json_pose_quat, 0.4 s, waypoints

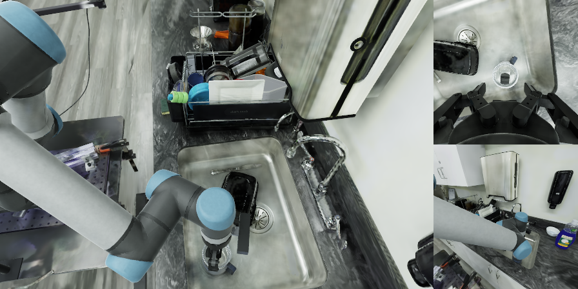R 586 -270 44, 0 1 -100, -27 -96 0, 85. Camera 556 -471 819, 9 58 -81, 99 -15 0
{"arm": {"position": [0.586, -0.270, 0.044], "rotation": [0.003, -0.991, 0.137, 0.001], "gripper": 0.085}}

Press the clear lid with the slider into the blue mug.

{"done": true}
